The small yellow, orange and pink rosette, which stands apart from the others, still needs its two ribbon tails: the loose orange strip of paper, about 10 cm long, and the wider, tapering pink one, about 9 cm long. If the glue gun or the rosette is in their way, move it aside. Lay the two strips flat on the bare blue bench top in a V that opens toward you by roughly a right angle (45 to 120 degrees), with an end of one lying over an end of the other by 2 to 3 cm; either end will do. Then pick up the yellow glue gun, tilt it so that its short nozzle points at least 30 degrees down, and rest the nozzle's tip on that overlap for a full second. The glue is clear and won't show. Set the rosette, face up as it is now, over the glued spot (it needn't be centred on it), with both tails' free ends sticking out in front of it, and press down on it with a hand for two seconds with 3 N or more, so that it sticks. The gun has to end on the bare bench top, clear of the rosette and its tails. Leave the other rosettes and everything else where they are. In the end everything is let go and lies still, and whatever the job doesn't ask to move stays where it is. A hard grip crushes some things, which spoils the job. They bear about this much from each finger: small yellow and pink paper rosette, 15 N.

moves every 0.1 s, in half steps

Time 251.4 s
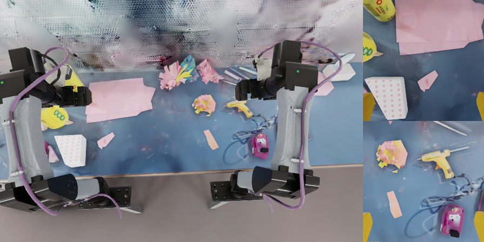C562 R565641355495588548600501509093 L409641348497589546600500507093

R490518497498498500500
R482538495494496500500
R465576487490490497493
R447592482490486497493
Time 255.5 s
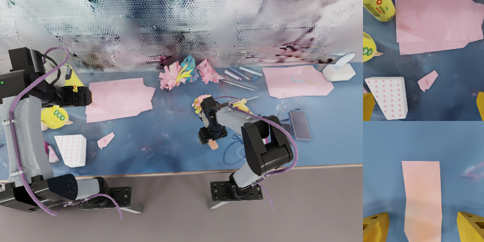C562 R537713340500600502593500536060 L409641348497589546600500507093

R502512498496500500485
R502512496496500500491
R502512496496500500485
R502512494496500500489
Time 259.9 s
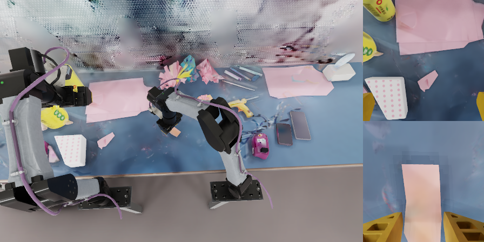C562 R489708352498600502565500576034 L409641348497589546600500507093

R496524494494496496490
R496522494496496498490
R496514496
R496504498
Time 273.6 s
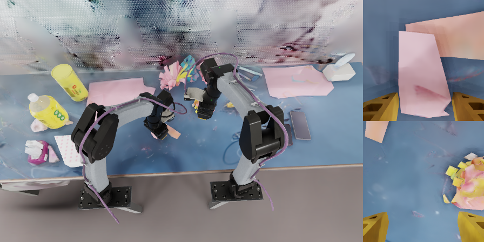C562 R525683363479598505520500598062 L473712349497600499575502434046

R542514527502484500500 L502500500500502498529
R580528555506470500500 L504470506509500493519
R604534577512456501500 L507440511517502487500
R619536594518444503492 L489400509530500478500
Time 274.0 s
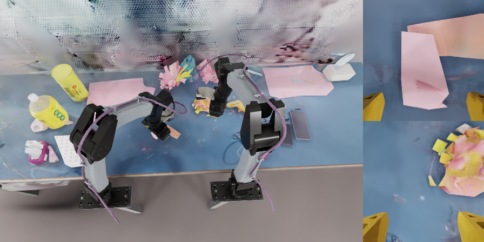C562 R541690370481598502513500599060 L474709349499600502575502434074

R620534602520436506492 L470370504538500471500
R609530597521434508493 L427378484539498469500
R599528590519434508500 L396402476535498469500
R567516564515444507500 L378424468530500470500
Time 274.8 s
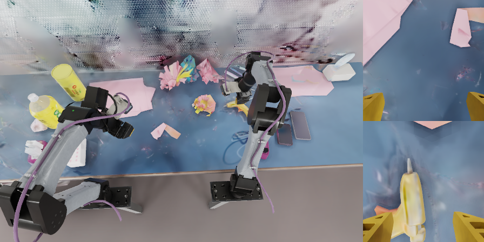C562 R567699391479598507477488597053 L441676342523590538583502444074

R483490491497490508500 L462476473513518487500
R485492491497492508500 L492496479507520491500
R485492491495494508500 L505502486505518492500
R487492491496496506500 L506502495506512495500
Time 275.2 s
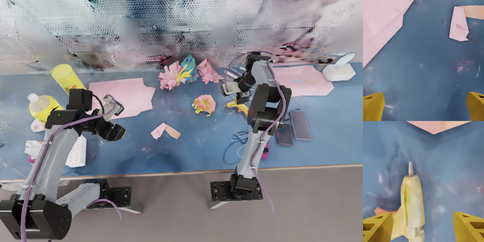C562 R566698391477597506474488596053 L438674339529588538580499440074

R491494493 L504502496506510496500
R494498496 L502502498506506498500
R496500498 L500502500506506498500
R498502500 L500502500506504498500
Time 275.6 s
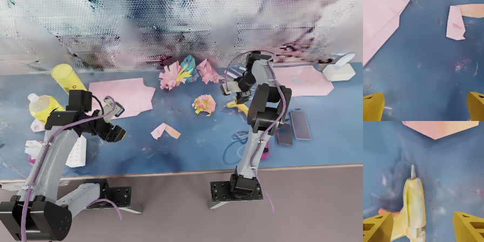C562 R566697390476597505474488596053 L438674338531587537578499438074

L502500504506502498500
L502498506
L501496510
L499496510
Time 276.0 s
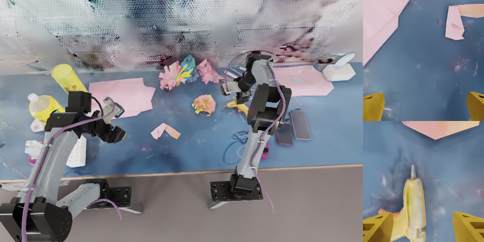C562 R566698390475597505474489596053 L438674338532587538578499437074

L499496508
L500498504
hold
hold
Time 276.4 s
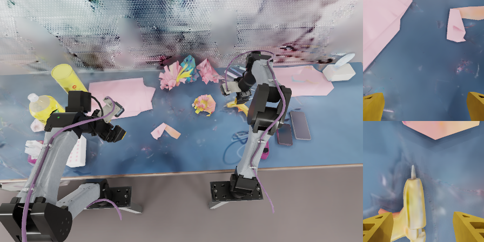C562 R566698390475597505474489596053 L438674339532586540578500437074

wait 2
R494524496494498500500
R491546491488498501500
R491564487484498503500
R493570485482498503500
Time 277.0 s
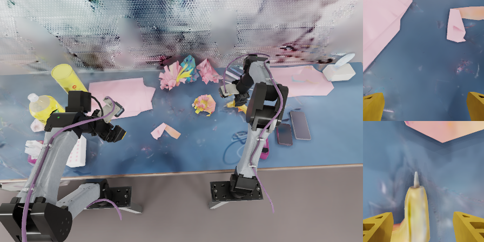C562 R564704389475597498473495596053 L438674339532586540578500437074

R497554486486500501500
R499542488490500501500
R499522492
R498514496
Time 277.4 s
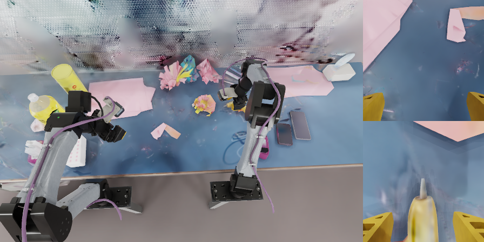C562 R564709388474596493473500596053 L438674339532586540578500437074

R500510498
R500510498
R500510498
R500510498
R500508498500500500460
R500506498500500500460
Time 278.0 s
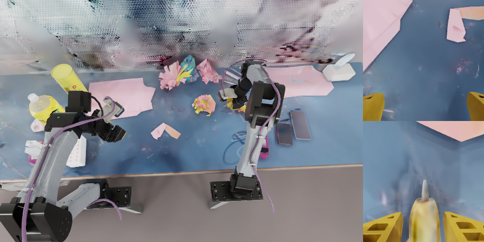C562 R564710387474596493473500596031 L438674339532586540578500437074

R500504500500500500467
R500502500500500500474
R500502500500500500474
R500502500500500500474
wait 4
R502470504510500499490
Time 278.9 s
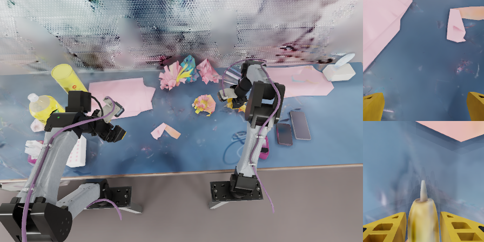C562 R564710387474596493473500596027 L438674339532586540578500437074

R501438510518500497490
R487396511531500492490
R473354514541500487490
R426358498542498477490
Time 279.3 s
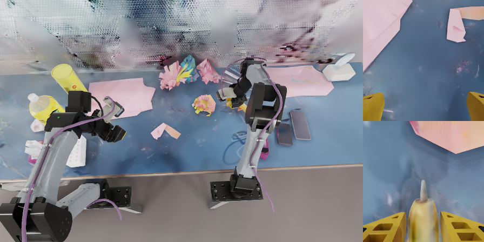C562 R561703386476597500471493596027 L438674339532586540578500437074

R387386485539500469490
R362434465527504464490
R363466461521510462490
R376472468523516460490
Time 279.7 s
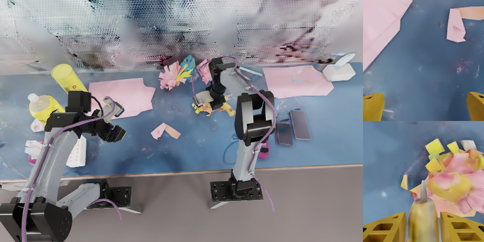C562 R537697378488599505462491592027 L438674339532586540578500437074

R384464475529520460490
R382454476531520460490
R380456476531520462490
R378460476527522462490
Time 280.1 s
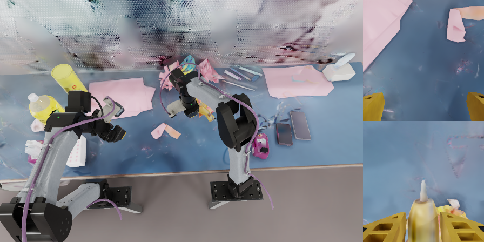C562 R508697369508599514459491591027 L438674339532586540578500437074

R382472470523522460490
R403488464516522457490
R421496462512520455490
R472506474507518458490
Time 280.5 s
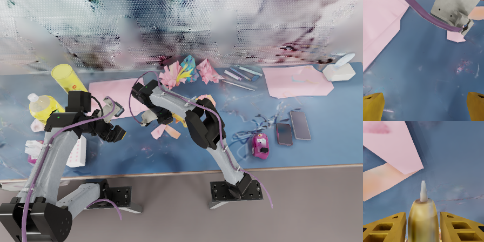C562 R484702363524595518461493592027 L438674339532586540578500437074

R515514485503516464490
R543494495502512472490
R541474509506510480490
R531464515507506487490
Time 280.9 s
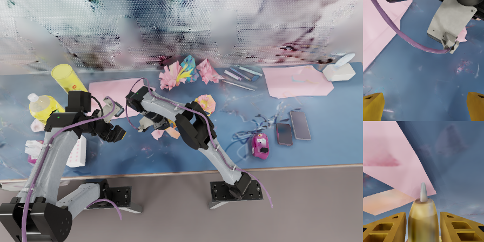C562 R484707359534593515464498593027 L438674339532586540578500437074

R527464514507504489490
R525466516507504491490
R525466516507504491490
R523470514507502493490
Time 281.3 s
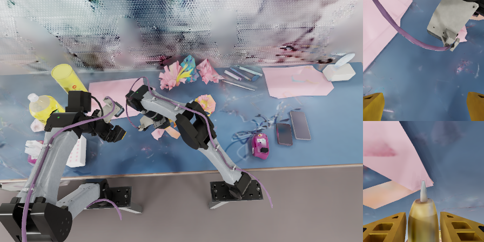C562 R485705361536592516465497593027 L438674339532586540578500437074

R519480508505502492490
R514488503
R504490498
R498492500
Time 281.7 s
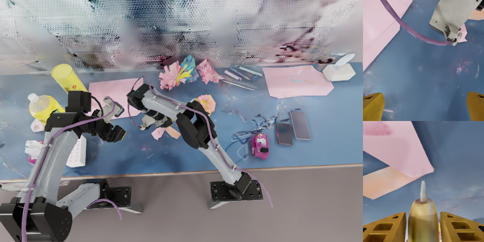C562 R488704361539590517465498594027 L438674339532586540578500437074

R496494500
R496494502
R496496500
R496496500
R496496500
R496496500
R496496500
R496496500
R496496500
R496496500
R498496502
R498496502
R500502498498500502490
R500508494498500500490
R503514490496500498490
R505520486
R507526485494500496490
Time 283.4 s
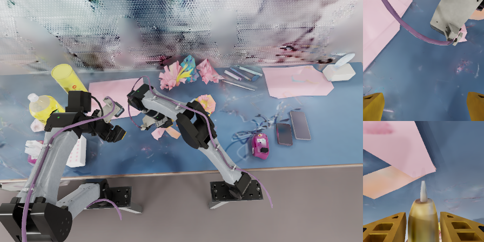C562 R488704361540590516465498594027 L438674339532586540578500437074

R507528483494500496490
R501520488
R499518490
R497514492
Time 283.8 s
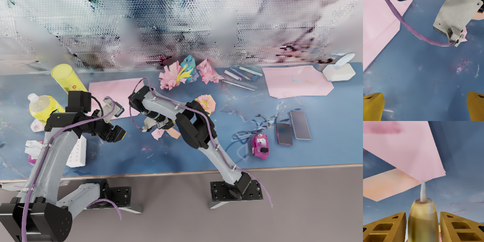C562 R490706360542590515465501594027 L438674339532586540578500437074

R497512492
R497512492
R496510494
R495506494
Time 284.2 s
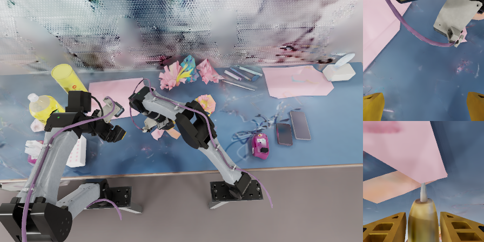C562 R490707360542589515466501594027 L438674339532586540578500437074

R494506496
R496506496
R496504496
R496504496
R498504496
R498504498
R498504498
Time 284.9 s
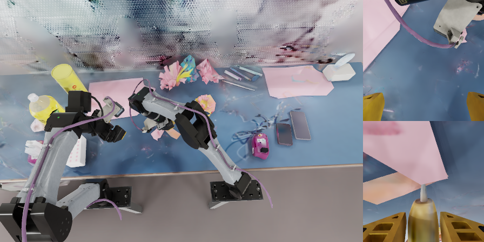C562 R490707359542589515465501594027 L438674339532586540578500437074

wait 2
R496476502504500506490
R492450505509500513490
R484454501507500509490
R480464500506500502490
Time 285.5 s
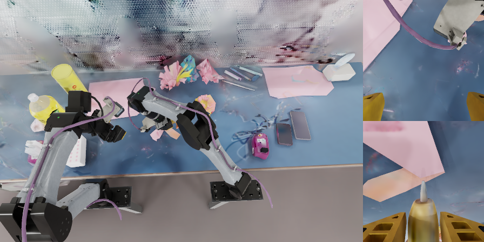C562 R488705358538591515465499594027 L438674339532586540578500437074

R486478503
R500486502
R516500501497502490490
R522502502495502488490
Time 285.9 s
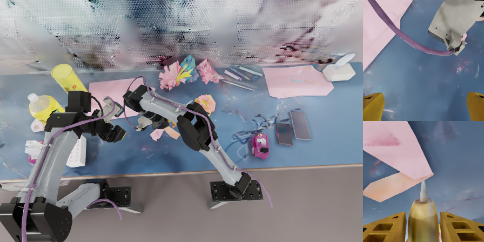C562 R484701358534592518465494593027 L438674339532586540578500437074

R520502504497502488490
R520502504497502488490
R518504505499502490490
R518508505499502490490
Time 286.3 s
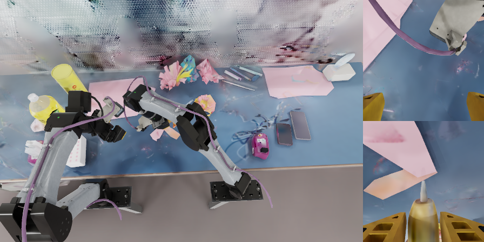C562 R484701358536592516465497594027 L438674339532586540578500437074

R514506505501502492490
R507500507
R504498506
R502496506
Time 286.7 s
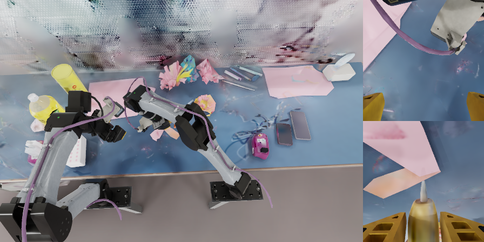C562 R485702358539591516465498594027 L438674339532586540578500437074

R502498504
hold
hold
R502470504505500508490
R500442506509500515490
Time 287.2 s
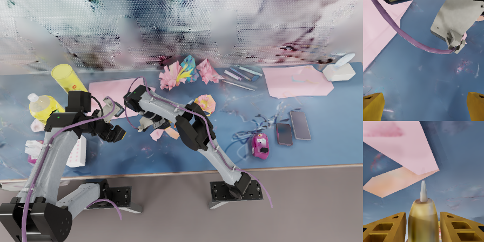C562 R486702358539590517466497594027 L438674339532586540578500437074

R542428505511500517490
R584414505513498519490
R620420506513498517490 L520514506496500504500
R625436518513496519490 L539530511489502509500
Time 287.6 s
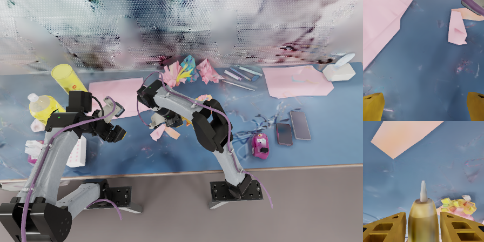C562 R503692357538591516470496595027 L440675338531587538577500437074

R621460522513492517490 L574558522481502516500
R619474520511488513490 L595582538474498522500
R607476519511486513490 L608594553474492528500
R597474520513486513490 L613590563479488530500
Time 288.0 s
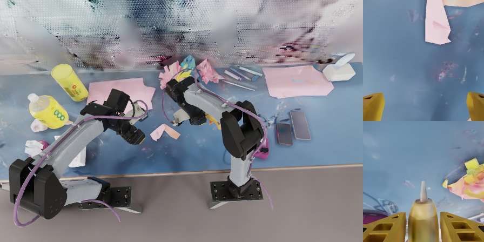C562 R526689357536592514472496596027 L456689339521596517572497431074

R566476521513486511490 L609578569486486529500
R543482519513484509490 L603572565488486525500
R511488519513484509490 L574554550492488519500
R497490514511486509490 L549540536497490514500
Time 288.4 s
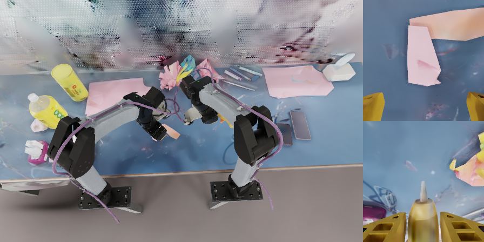C562 R535687358535592516469495595027 L473700347509599509574499432074

R489488513513490509490 L522522522499492510500
R489488513513492509490 L509512515502494506500
R489488513513494509490 L503510510502496504500
R491488511511494509490 L502512506
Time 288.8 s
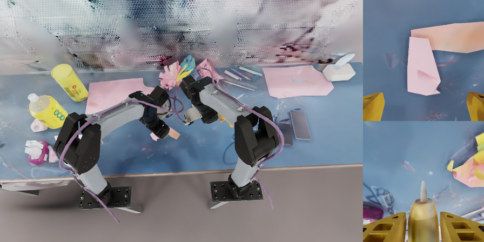C562 R535687358534592518467494594027 L474701349507599509576501435074

R491488511511496507490 L502512504
R491494507508498505490 L504512504
R494500505 L502512504
R496504502 L502510502
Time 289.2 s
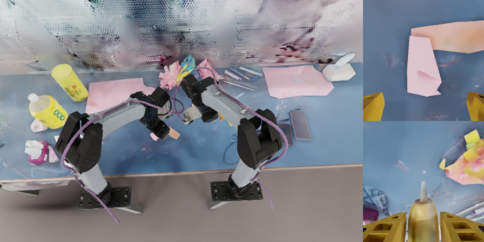C562 R534686359531592522466489594027 L474702348505599509576502435074

L502504502
L504498504
L504498502
L502498502
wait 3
L496526500494502505500
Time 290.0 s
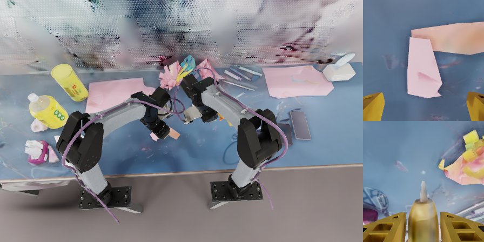C562 R534686360531592522466489593027 L474702349505599509576502435074

L492552499485504511500
L490564495483504513500
L487560491483504511500
L489540493489504507500
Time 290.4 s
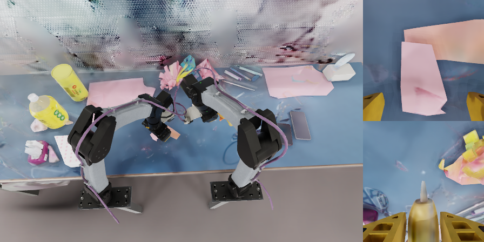C562 R534686360531592522466489593027 L474711348500600502576501435074

L488530495494504505500
L490520495496504504500
L490512495496504502500
L490510495496504502500
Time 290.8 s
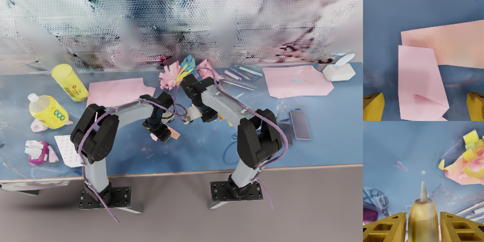C562 R534686360531592522466489593027 L474713348499600500576501435074

L491510493496504502500
L491510493496504502500
L491510493496504502500
L493510493496504502491
L493510493496504502491
L493510493496502502485
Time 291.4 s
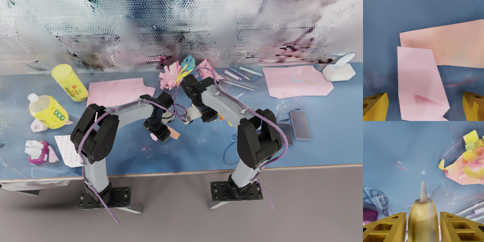C562 R534686360531592522466489593027 L474713348499600501574501433064

L493510491496500502489
L493510491496498502484
L491510491496498502489
L491510491496498504485
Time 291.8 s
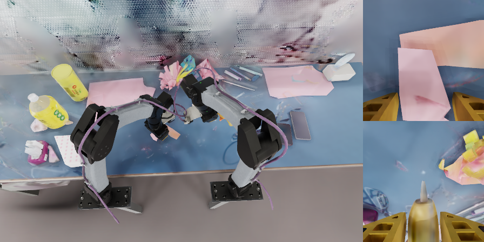C562 R534686360531592522466489593027 L474713349499600501574501432046

L491510491496498504489
L491510491496498504492
L493510491496498504492
L493494491496498504492
L493478491
L493466491
L493452491
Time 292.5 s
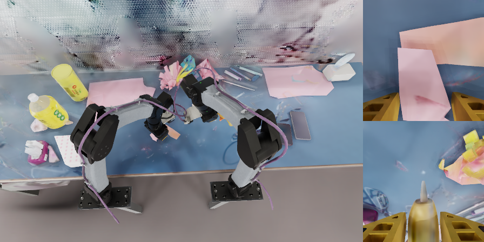C562 R534686360531592522466489593027 L474713348498600499574501433045

L495452494
L500454500
L502460502
L502462504
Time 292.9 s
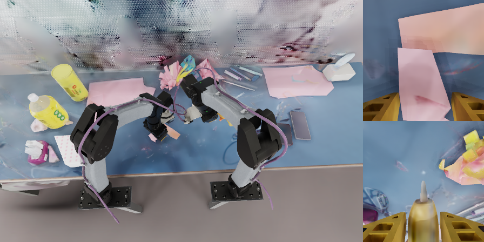C562 R534686360531592522466489594027 L473711347496600497574501433045

L504466504
L502472502
L502478502
L502486504
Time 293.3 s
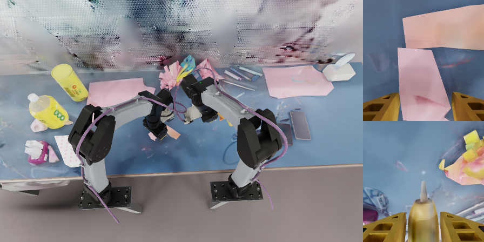C562 R534686360531592522466489594027 L473708347497600497574501433045

L502494504
hold
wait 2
L507506513504502496490
L514510523506506495490
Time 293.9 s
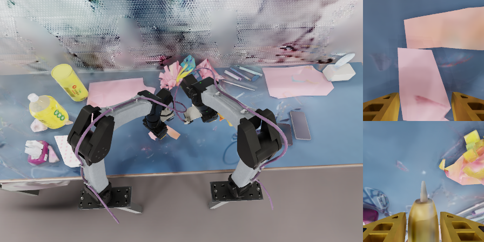C562 R534686359531592522466489594027 L473707347497600498574501433045

L514516525506506496490
L516522525504506496490
L513530519500506498490
L507538513498506502490
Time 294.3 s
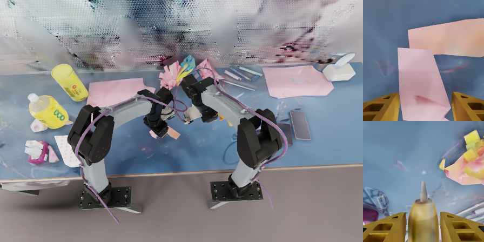C562 R534686359531592522466489594027 L474707349499600501574501433045

L505540508496506502490
L505536506496506502490
L505530508
L505528508
L505528508
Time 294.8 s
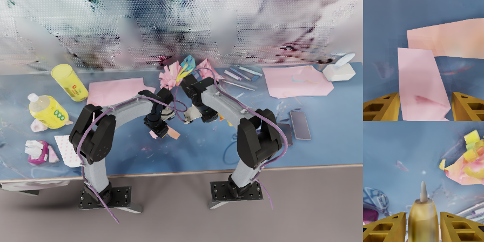C562 R534686359531592522466489594027 L474708349498600499573501432045

L505528508
L505524506
L506514504
L504504504
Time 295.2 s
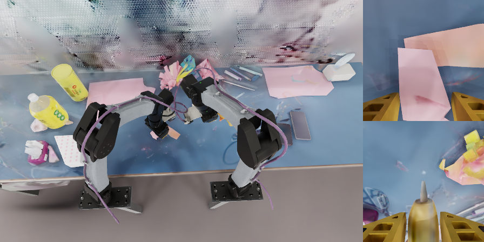C562 R534686359531592522466489594027 L474712350497600498572501431045

hold
hold
hold
hold
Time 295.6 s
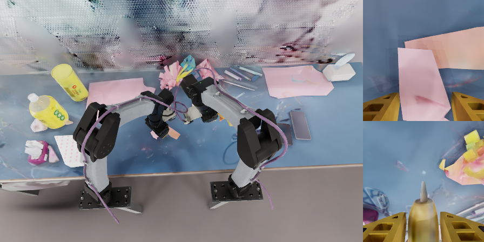C562 R534686359531592522466489594027 L475712350498600499572501430045

L500500498500500500531
L500500500500500500531
L500500500500500500520
hold
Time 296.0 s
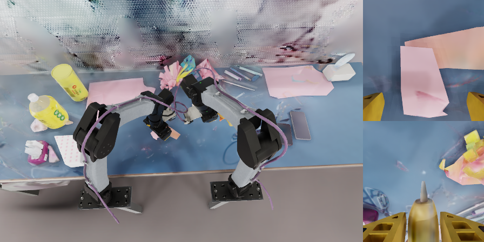C562 R534686359531592522466489594027 L475712350498600499572501430074

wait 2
L504470504508500495500
L507438511517500489500
L486400505528498480500
L464364501538496471500
R478502500 L421364480541494467500
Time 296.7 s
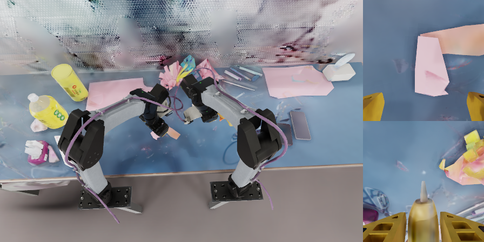C562 R534686359531592522467489594027 L471698351506599512574504432075

R456506500 L395388461535494467500
R414510501 L384416446529498468500
R377510504 L388424445527502468500
R357512505502500502490 L404428448527506468500
